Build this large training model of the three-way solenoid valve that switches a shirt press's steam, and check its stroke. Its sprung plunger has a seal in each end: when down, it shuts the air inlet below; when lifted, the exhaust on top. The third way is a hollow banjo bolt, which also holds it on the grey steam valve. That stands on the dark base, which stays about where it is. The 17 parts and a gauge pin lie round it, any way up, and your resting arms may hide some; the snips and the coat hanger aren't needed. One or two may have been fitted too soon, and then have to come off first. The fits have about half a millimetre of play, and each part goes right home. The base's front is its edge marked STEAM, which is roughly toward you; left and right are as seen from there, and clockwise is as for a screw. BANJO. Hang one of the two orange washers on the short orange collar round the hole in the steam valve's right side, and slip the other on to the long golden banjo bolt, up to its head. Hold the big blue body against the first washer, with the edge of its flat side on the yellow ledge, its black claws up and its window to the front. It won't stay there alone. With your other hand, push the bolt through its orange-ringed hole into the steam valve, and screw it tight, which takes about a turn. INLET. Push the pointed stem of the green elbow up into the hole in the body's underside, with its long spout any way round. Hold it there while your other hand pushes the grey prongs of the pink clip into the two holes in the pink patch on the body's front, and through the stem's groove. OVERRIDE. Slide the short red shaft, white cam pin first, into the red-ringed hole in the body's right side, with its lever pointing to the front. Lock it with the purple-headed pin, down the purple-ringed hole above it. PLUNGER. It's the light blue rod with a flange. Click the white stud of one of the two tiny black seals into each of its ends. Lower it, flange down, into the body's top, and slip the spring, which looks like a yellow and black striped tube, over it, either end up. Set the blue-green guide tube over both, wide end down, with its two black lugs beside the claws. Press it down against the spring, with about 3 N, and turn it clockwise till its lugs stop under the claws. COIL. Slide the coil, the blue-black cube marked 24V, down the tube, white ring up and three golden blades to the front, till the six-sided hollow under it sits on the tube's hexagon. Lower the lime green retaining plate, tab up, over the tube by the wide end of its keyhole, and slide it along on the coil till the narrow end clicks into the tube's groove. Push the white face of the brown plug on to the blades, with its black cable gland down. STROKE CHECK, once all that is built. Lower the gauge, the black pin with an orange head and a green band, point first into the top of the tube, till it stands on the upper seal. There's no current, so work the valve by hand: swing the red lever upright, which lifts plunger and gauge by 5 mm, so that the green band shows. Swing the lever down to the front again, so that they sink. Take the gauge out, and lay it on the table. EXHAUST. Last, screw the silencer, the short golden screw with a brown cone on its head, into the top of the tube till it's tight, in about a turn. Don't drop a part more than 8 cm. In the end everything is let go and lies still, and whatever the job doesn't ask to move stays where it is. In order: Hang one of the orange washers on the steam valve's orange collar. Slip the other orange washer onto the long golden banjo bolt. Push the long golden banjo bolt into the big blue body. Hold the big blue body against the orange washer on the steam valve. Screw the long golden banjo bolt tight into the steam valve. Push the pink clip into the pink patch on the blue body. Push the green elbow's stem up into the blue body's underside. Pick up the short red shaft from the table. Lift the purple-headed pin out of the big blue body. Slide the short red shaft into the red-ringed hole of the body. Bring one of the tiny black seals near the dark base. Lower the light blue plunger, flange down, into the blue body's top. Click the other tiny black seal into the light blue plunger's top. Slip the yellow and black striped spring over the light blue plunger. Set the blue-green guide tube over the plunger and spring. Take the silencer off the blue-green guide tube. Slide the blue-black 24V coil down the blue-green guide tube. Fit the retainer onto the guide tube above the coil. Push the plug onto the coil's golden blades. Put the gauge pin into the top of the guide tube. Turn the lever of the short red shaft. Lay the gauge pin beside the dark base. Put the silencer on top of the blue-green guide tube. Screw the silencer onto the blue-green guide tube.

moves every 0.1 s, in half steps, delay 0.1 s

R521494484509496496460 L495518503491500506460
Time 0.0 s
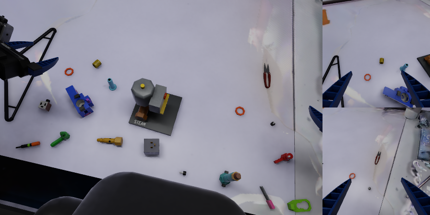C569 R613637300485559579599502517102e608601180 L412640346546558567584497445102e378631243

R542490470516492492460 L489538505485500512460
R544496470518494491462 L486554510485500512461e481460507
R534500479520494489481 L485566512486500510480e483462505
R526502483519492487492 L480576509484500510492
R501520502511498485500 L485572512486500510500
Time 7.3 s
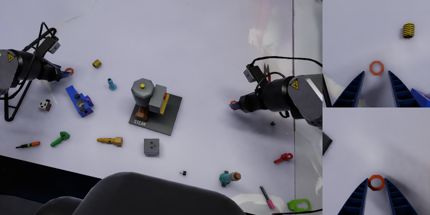C569 R564681320460587528588528537033e601606238 L406688358527587542584500446049e385627263

R451472496513504534490
R447472493513504536490
R442474490513502536490
R440474491513502534490
R437476490513500534490
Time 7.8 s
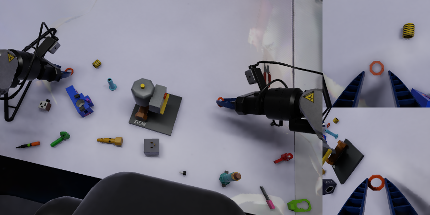C569 R549673319436566539576550541033e604612230 L406688358527587542584500446049e385627263

R433476491513500536490
R459488492508500521490
R457490493508500521490
R439478497514500529490
R455490493508500521490
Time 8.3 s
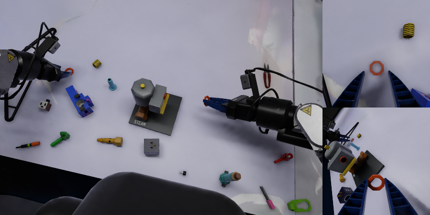C569 R535668318422543545562563548033e603621224 L406688358527587542584500446049e385627263

R457490495508498521490
R441480497514498529490
R430484493513496536490e451582488
R435486496513496536490e443580494
R461492502508500523490
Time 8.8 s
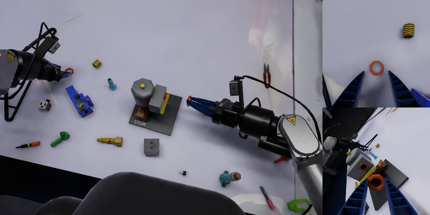C569 R520663316412517545543570557033e595635222 L406688358527587542584500446049e385627263

R469496502507498519490
R466490505511496520490
R462494504508496521490
R478496504504500514490
R483498505504500509490
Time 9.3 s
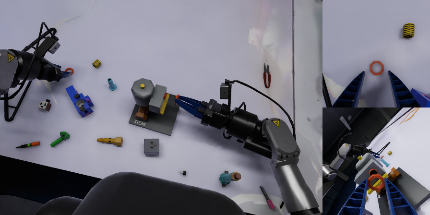C569 R513662317410500544531572563033e585645224 L406688358527587542584500446049e385627263

R483498505504498509490
R481498505503498510490
R485496506504498509490
R486496504504498507490
R487496505504498507490
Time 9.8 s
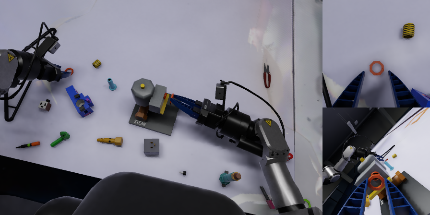C569 R509662318410493542525571566033e580647226 L406688358527587542584500446049e385627263

R486496504504498507490
R486498504502498506490
R492496502
R497496503
hold
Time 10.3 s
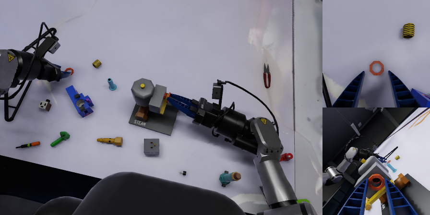C569 R507662318410489541522571567033e577648228 L406688358527587542584500446049e385627263

hold
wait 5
R499500502
R497502505
R495502505
R495502503
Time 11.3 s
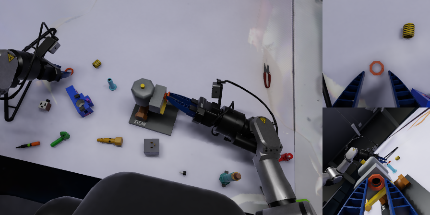C569 R506662319410488541521571567033e577648229 L406688358527587542584500446049e385627263

R494502502
R494502500
R494502502
R494502500
R494504502
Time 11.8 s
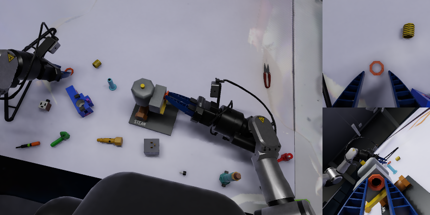C569 R505661319410488541521571567033e576648229 L406688358527587542584500446049e385627263

R494504502
R500500500
R500500500
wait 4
R498502501501502502490
hold
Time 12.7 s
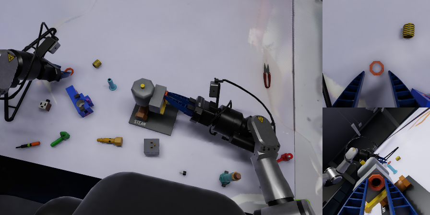C569 R505662319410488541521570568033e576649229 L406688358527587542584500446049e385627263

R496502501
hold
hold
hold
hold
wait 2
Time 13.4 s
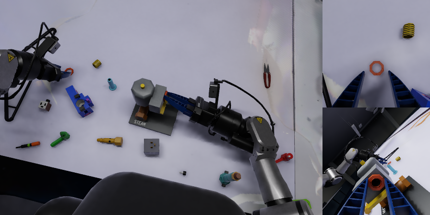C569 R504662320410487541521571568033e575649229 L406688358527587542584500446049e385627263

hold
R500500500500500500517
R500500500500500500517
R500500500500500500514
hold
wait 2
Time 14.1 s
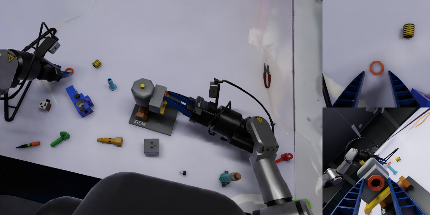C569 R504662320410487542521571567048e576649228 L406688358527587542584500446049e385627263

hold
R509502496
R520504491
R532500479501502496500
R537492474504502491500
R521476461507498478500
R502460454507498465500
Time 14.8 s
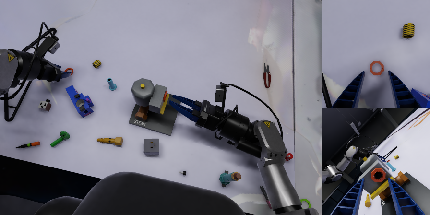C569 R510661315409495542528567568049e583645223 L406688358527587542584500446049e385627263

R493454442506494461500
R493460436502490462500
R496468437502488462500
R494472439502488462500
R493480440502486462500
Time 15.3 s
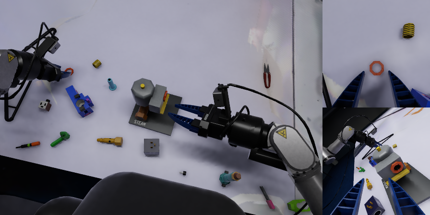C569 R509652301410525537544553572049e601628217 L406688358527587542584500446049e385627263

R489486443502484462500
R484496448502482462500
R479504452505480464500
R468516459508478467500e496472540
R462524465510476468500
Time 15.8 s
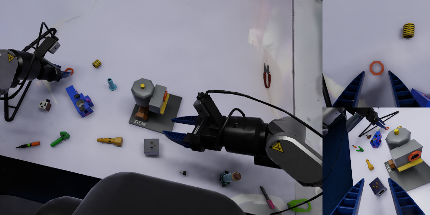C569 R505653288419554525548535581049e606612224 L406688358527587542584500446049e385627263

R449532472512474476500
R445540479513472478500
R463530485507482486500
R464528495506484492500
R456544499510480489500
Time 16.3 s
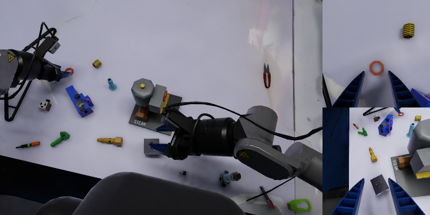C569 R494662285426565516536518591049e599615236 L406688358527587542584500446049e385627263

R446548498510480489500
R447548502511480493500
R448548505509480494500
R452548506509482494500
R466532505507486496500e464526520
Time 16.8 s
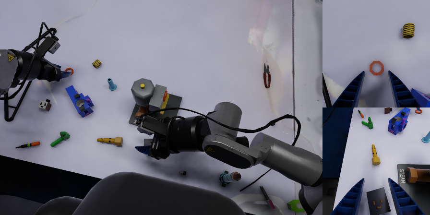C569 R481675286428569510519506598049e589622246 L406688358527587542584500446049e385627263

R472528503504490499500
R473526507504492499500
R474526505501494498500
R479520506502494499500
R485514504
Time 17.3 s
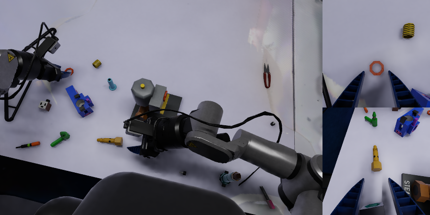C569 R474681288429570507512502599049e582627250 L406688358527587542584500446049e385627263

R488512501500496500500
R490510501
R490508501502498499500
R490508501502496499500
R490508501
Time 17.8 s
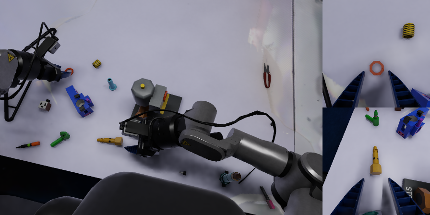C569 R472684288429570506509500600049e579628251 L406688358527587542584500446049e385627263

R492508502
R496504501
hold
hold
hold
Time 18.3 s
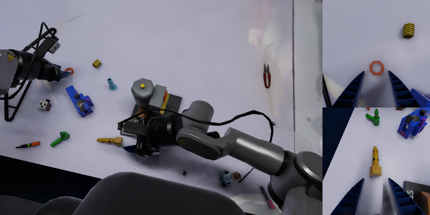C569 R471685289429570506508500600049e577629252 L406688358527586542584500446049e385627263

L502504501
L503508505
L503510505
L503510505
L503510505
L503510505
L503510505
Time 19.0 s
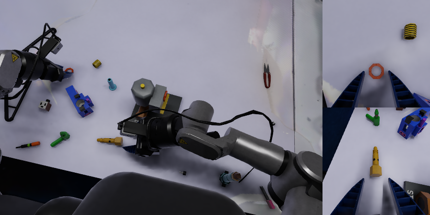C569 R471685289429570506508500600049e577629252 L407690359527586542584500446049e387628264

L503510505
L503508503
L501506504
L501508502
L501508502
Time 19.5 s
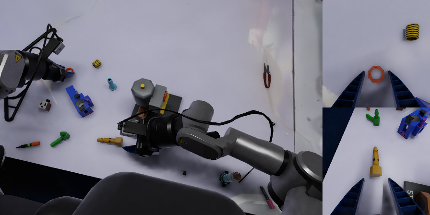C569 R471685289429570506508501600049e577629252 L408692360527586542584500446049e388629265

L500508500
L498504501501500502460
L499502498499500502460
L500500500500500500465
L500500500500500500467
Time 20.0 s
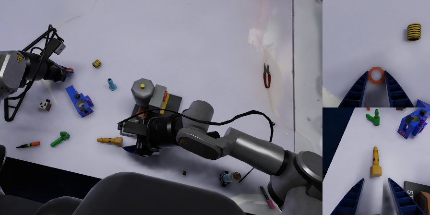C569 R471685289429570506508501600049e577629252 L408693360527587542584500446033e388629265

L500500500500500500467
L500500500500500500467
R486512502501500498500
R473524501
R468528498 L503478497500500494490
R471528501 L509456496501500487490
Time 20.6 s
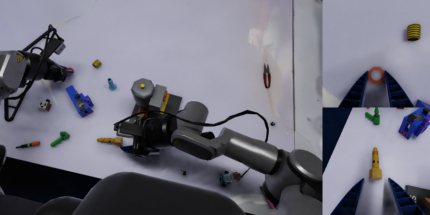C569 R467688289429571506508500600049e574630253 L409692360529586542584498446033e387629264

R482520501 L519444485503498479490
R489512499 L530446472503498470490
R496506499 L520464474502500477490
R498502499500500500460 L522468472501500481490
R499502498500500500460 L533462460500500477490
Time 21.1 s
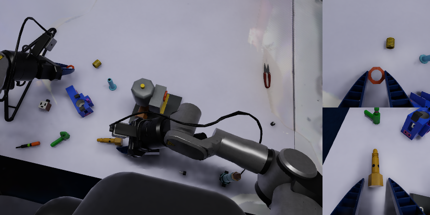C569 R464691289429571506508500600035e571632254 L416679355546577544582482447033e383629259

R499502498500500500466 L536458455502500475490
R499502498500500500471 L518478473500500485490
R499502498500500500471 L519482470499500488490
R499502498500500500471 L534468458499500482490
L541466450501500479490
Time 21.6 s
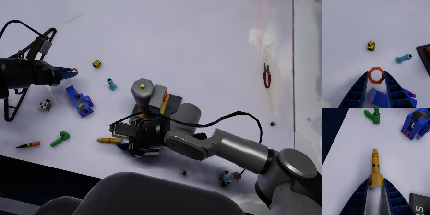C569 R464691289429571506508500600029e571632253 L424671345559568544578467446033e380631250

L524480467501500487490e488500468
L524480467499502488490e488498470
L532474456498502484490
L538470449499502480490
L524482465500500485490
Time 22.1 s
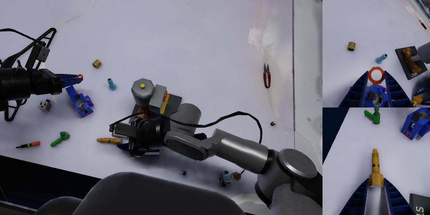C569 R464691289429570506508500600029e571632253 L433664334569558543571455445033e378633241

R503484497499500502490 L524482467499500488490
R507470496 L536474455498500484490
R511458501499504504490 L542472448499502482490
R507466504 L526484464499502488490
R519462501500504506490 L526484466498502486490
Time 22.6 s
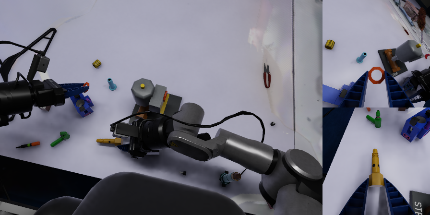C569 R465686288428569506509501600029e575630252 L441659324577549541564446445033e379637231

R532450498496506509490 L538476455499502482490
R539446500497506511490 L542474448497502480490
R526462504498504507490 L526484466499500488490
R528464505500504506490 L526486466499502488490
R538454502498504509490e537492474 L538480455497504482490
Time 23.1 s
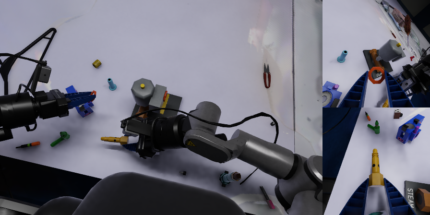C569 R473676286424565505512506599029e583627248 L450653314584538539555437445033e382641223

R547450504496504509490 L545478449497504480490
R532466504498504507490 L529486468498502486490
R535468507500504506490 L530488465498502484490
R542458503496502509490 L544484455497504480490
R552452507496504509490 L550482448496506478490
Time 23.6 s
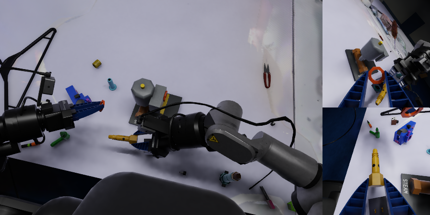C569 R482667285419559504513511598029e591625242 L460649303590525536542428445033e387645216

R533468508500504506490 L531488467498504486490
R535470507498504509490 L530494473496504485490
R540462504495502512490 L538492470497506480490
R546466511496504509490 L539492467497506480490
R536470509498504509490 L530494473496504485490
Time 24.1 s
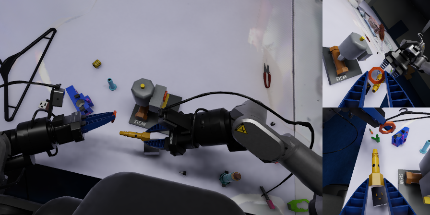C569 R492659285415552503514516598029e597622236 L469646295594510531527421445033e394650210

R529476507496502509490 L526498483496504486490
R522482507496502509490 L524500488497504488490
R519486509496502509490 L520502491497504490490
R514486507498502507490 L517500494500502492490
R510486508497502505490 L513500495498502492490
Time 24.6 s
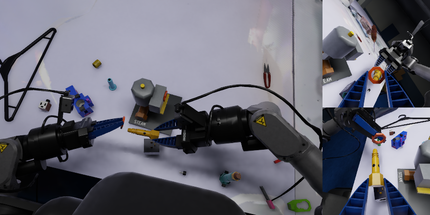C569 R497655285411546502513522597029e599623232 L475646291596502528517418446033e399653208

R510486506500500506490 L511500495498502492490
R512488507500502506490 L511502495498502494490
R510488506497502505490 L513502495498502494490
R510490506499500504490 L512500497
R506492507 L506500498
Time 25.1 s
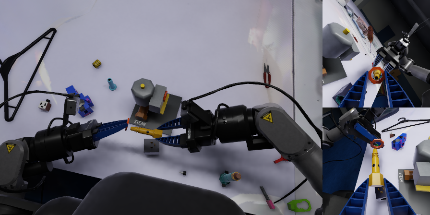C569 R499654285409542500512524596029e599623231 L478646290596497527512416447033e401654207

R502494506
R501492504
R501492504
R501492504
R501496504
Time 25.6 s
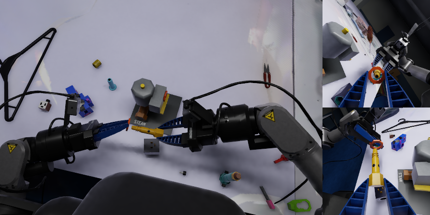C569 R499653286409542500512524596029e599624231 L478646290596497527512416447033e401654207

R501496502
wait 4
L503500497
L507502494500498500490
L510502491
L511504493
